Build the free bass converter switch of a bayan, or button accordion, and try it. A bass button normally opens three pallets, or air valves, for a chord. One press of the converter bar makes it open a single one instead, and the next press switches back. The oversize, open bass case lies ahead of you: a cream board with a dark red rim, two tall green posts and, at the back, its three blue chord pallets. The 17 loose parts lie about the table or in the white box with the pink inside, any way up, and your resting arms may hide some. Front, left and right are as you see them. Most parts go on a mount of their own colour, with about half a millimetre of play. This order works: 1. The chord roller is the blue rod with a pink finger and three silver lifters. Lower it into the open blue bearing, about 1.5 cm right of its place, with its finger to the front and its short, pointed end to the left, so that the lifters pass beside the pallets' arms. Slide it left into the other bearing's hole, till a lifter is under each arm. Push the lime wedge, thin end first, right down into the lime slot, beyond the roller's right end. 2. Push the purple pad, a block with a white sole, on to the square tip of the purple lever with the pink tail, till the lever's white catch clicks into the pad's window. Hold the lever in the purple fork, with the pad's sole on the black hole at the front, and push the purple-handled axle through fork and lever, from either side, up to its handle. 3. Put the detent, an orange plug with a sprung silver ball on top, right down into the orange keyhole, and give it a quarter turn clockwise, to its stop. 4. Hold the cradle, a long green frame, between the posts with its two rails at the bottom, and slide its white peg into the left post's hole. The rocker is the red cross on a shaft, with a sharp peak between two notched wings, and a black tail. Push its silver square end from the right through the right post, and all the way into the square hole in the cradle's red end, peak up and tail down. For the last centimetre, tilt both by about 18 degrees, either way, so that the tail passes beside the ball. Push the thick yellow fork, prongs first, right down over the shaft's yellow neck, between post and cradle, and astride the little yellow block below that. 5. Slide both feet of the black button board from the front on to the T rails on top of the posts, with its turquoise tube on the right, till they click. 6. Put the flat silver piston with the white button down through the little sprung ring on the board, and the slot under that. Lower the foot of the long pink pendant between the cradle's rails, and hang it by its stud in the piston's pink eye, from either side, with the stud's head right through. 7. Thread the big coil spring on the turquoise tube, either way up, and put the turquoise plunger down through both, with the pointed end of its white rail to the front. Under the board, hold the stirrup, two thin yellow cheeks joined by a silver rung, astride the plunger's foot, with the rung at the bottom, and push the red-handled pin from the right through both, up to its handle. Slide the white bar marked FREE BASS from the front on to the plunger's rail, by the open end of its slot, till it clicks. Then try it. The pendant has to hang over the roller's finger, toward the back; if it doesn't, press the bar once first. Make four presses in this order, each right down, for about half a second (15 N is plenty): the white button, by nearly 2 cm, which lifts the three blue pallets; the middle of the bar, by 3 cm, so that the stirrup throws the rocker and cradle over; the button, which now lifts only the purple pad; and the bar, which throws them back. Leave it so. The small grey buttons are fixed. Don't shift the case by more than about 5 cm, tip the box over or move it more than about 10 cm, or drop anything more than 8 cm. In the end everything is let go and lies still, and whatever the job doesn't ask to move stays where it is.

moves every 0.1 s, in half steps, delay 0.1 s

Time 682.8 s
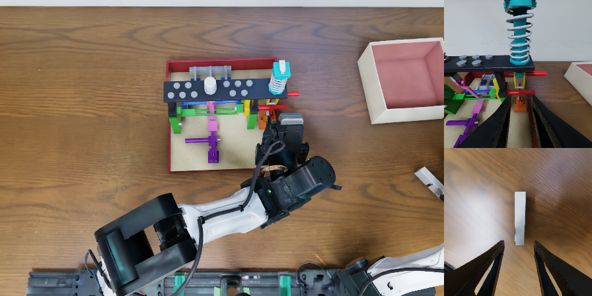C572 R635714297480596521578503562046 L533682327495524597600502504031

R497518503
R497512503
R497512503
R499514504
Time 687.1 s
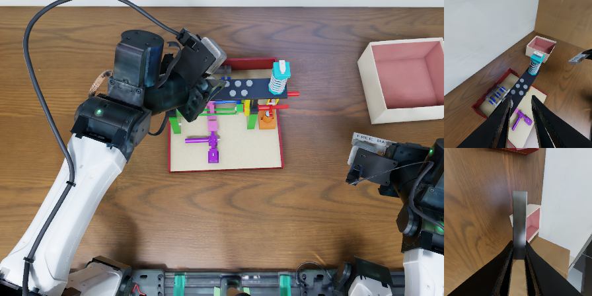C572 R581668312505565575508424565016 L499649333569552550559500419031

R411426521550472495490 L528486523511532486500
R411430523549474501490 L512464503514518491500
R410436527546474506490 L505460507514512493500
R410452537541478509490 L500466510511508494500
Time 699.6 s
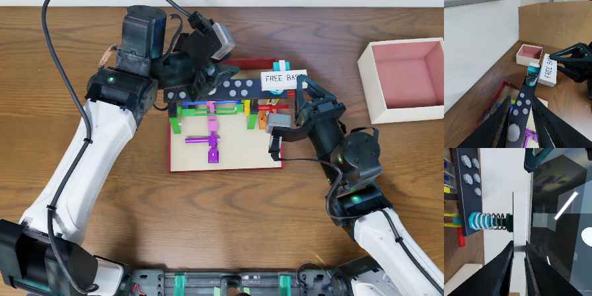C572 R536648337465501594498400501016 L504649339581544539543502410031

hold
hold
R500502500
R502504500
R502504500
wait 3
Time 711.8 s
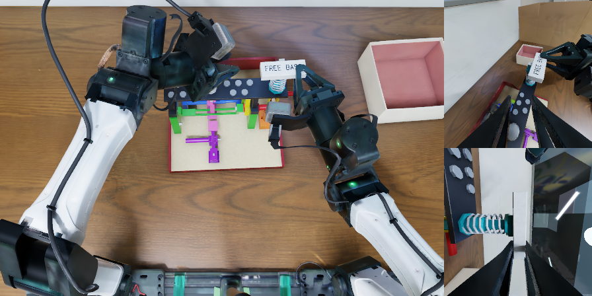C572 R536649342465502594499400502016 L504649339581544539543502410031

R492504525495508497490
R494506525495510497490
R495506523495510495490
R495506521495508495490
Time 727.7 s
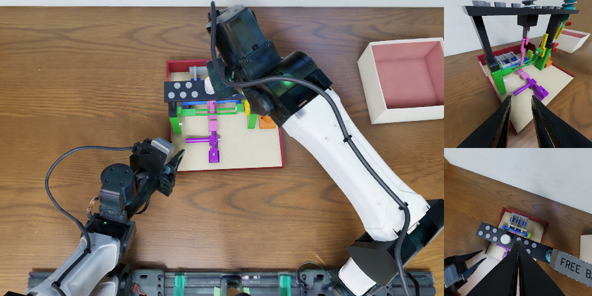C572 R504647344476573564593497537000 L476696313551535579584498447031

R552422495519494516500
R552426495519494515500
R552430497520492513500
R552430497520492513500
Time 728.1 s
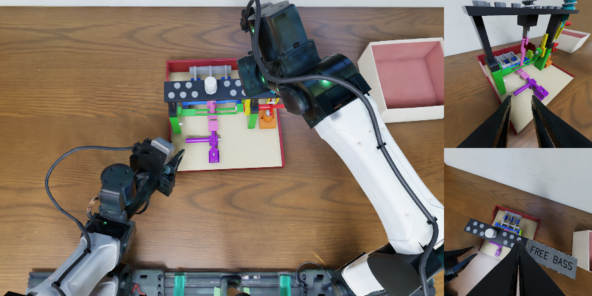C572 R518646344476573564593499536000 L476696313551535579584498447031

R552428497520492513500
R528428496520492513500
R519438496520492513500
R515448497520492511500
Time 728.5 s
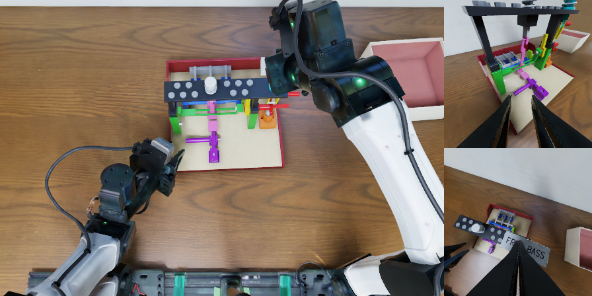C572 R528646344476573564593499536000 L476696313551535579584498447031

R521450498520494511500
R509450498520494511500
R498452498520494511500
R494458499519494508500
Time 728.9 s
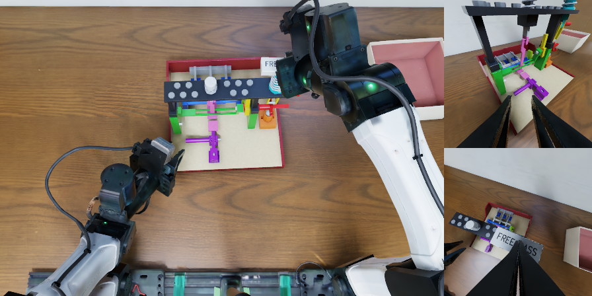C572 R532648344474572565593500537000 L476696313551535579584498447031

R494464499517496508500
R494466499515496507500
R494468499515498507500
R494468501515498507500
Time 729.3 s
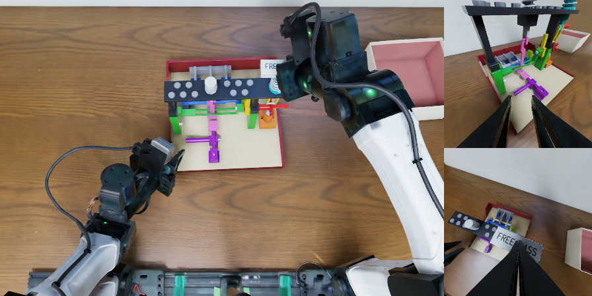C572 R532650344473571565592501538000 L476696313551535579584498447031

R494462501515498507500
R494458501515498507500
R494454501515498507500
R494452501515498507500
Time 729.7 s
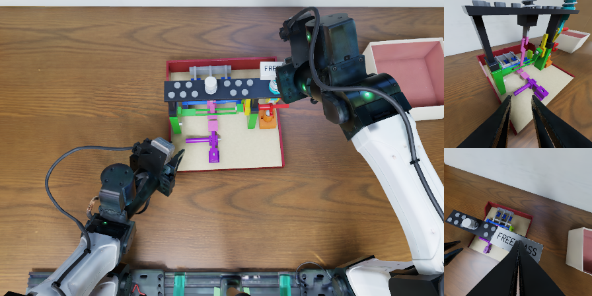C572 R532652344473571565592501538000 L476696313551535579584498447031

R494450501515498507500
R494450501515498507500
R494454501513498505500
R496460501511498505500
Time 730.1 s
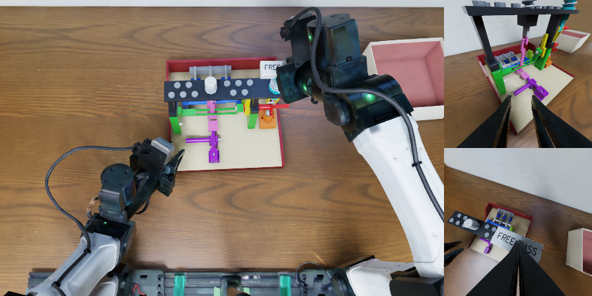C572 R532650344472569566592501538000 L476696313551535579584498447031

R495468503509498504500
R495474503507498504500
R495480503
R497486503
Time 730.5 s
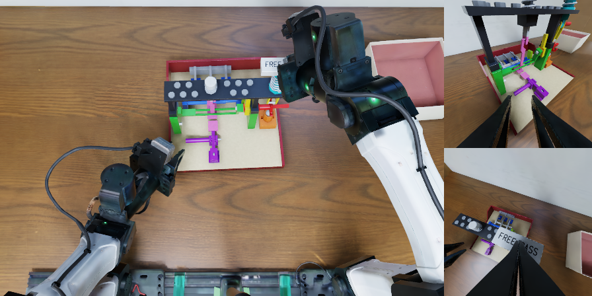C572 R531647344470567568592501539000 L476696313551535579584498447031

R500488502
R500494502
hold
hold
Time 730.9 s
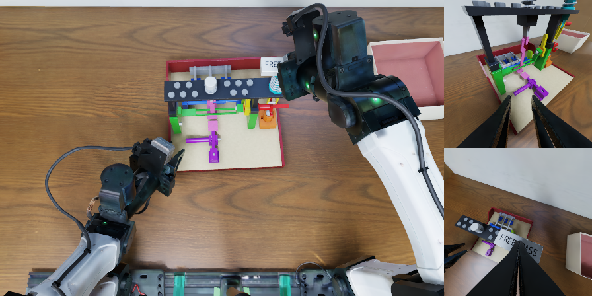C572 R531646344470566569592501539000 L476696313551535579584498447031

hold
R494506501
R489514502503498503500
R492526500
R495548493
R496560489490500498500
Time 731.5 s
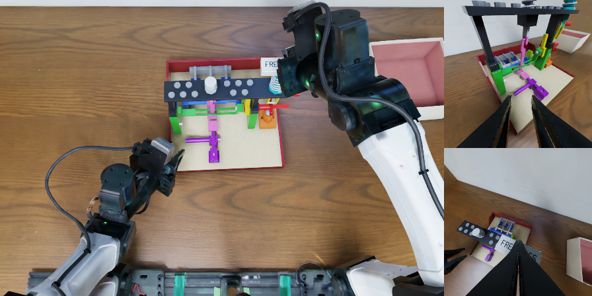C572 R530644346468561573592501540000 L476696313551535579584498447031

R498562489490500498500
R498560489490500498500
R498558489490500498500
R499560487490500498500
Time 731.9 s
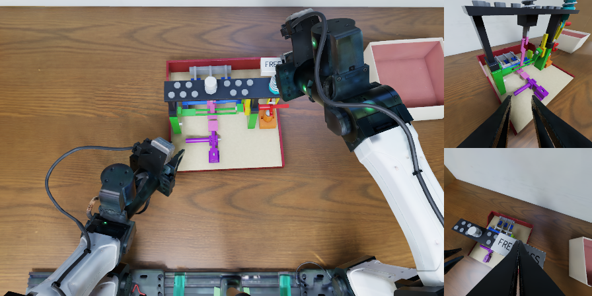C572 R530648346468560573592501540000 L476696313551535579584498447031

R499566487487500495500
R499568487485500495500
R498568489485500495500
R499570487487500495500
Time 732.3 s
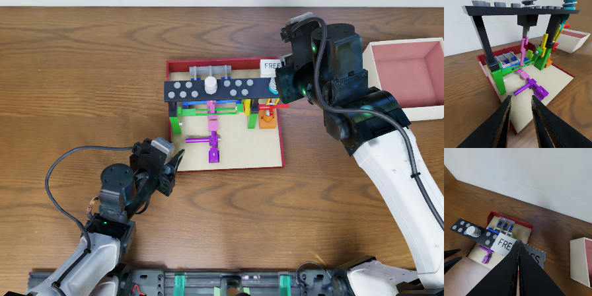C572 R530649346468559574592501540000 L476696313551535579584498447031

R499572487487500495500
R501568486485500495500
R501564488483500494500
R499558487485500495500
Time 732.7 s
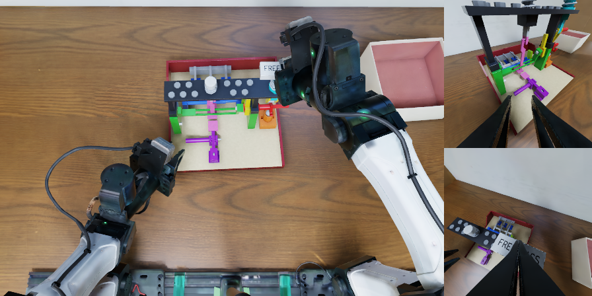C572 R530652346467559574592501540000 L476696313551535579584498447031

R499558487485500495500
R499558487485500495500
R499556487485500495500
R498550489487500495500
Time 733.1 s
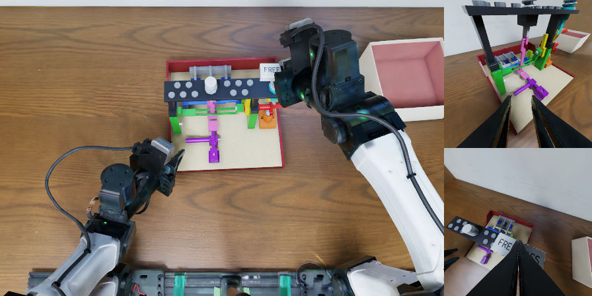C572 R530653346468559574592501540000 L476696313551535579584498447031

R500542492488500497500
R500540492489500495500
R499536494489500495500
R499536494489500495500
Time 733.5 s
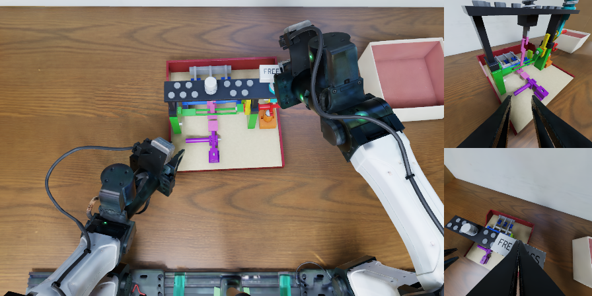C572 R530654346467559574592501540000 L476696313551535579584498447031

R499536494489500495500
R499536494488500497500
R499534494488500497500
R499534496488500497500
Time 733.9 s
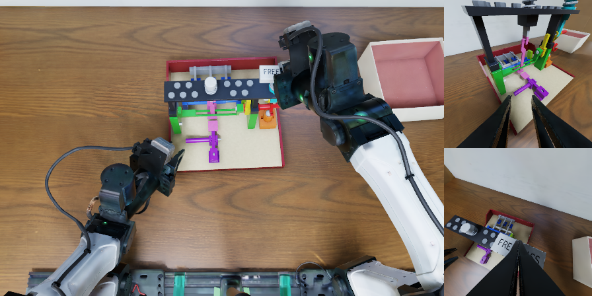C572 R530654346468559574592501540000 L476696313551535579584498447031

R499534496488500497500
R499534496488500497500
R499530496490500498500
R498522498492500498500
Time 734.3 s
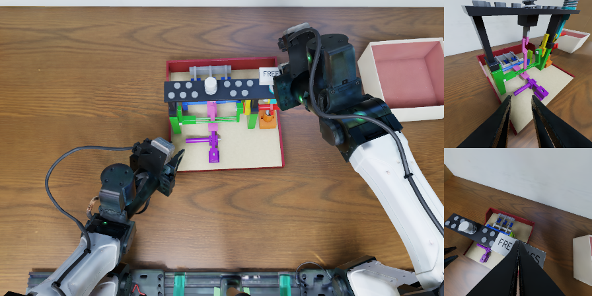C572 R530655345468561573592501540000 L476696313551535579584498447031

R498520498494500499500
R498520498494500499500
R498520498494500499500
R498520498494500499500
R498520498494500499500
R498520498494500499500
R498520498494500499500
R498520498494500499500
R498520498494500499500
R498520498494500499500
R502504500492500498500
R506490501492502498500
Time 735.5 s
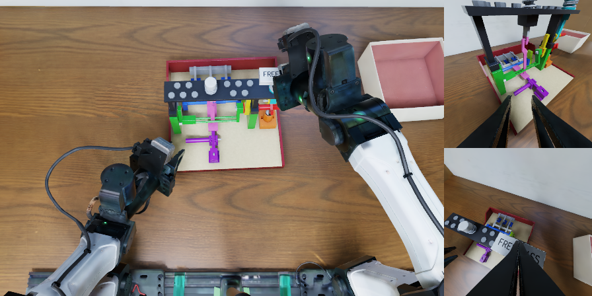C572 R530656345468561572592501540000 L476696313551535579584498447031

R505474503492502498500
R505460507
R504444511
R503430515505502503500
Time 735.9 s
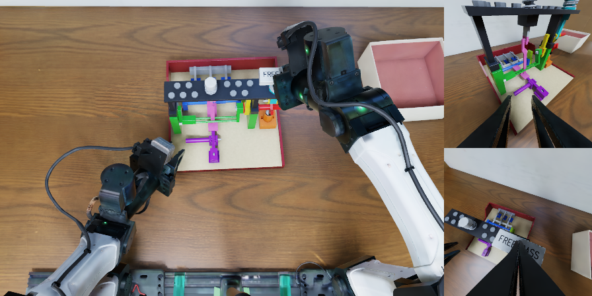C572 R531656344470568567592501540000 L476696313551535579584498447031

R499416514511502505500
R493404513517500508500
R495394511519500508500
R495388511521500509500
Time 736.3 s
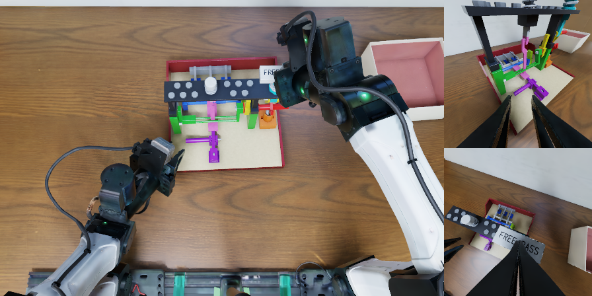C572 R531653342472573563592501540000 L476696313551535579584498447031

R475390513523500509500
R456396513524500511500
R434410512524502511500
R428424513522506511500
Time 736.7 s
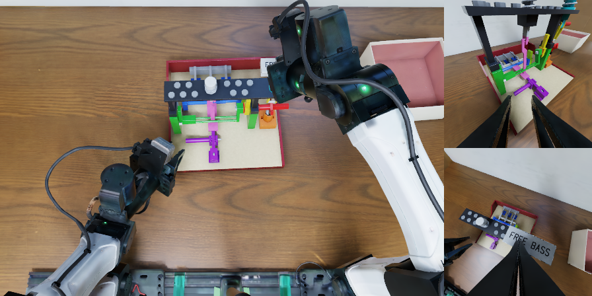C572 R525647341469573561590502543000 L476696313551535579584498447031

R453428516521510509500
R455430519521512509500
R447426519522512511500
R455424517524510511500
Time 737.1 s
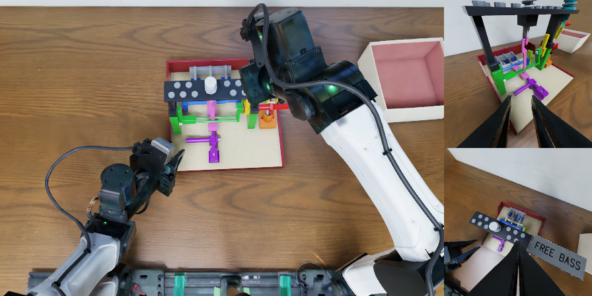C572 R514648341470574561590501543000 L476696313551535579584498447031

R451428516522510513500
R444426520524510513500
R455426519524510513500
R455438519522510513500
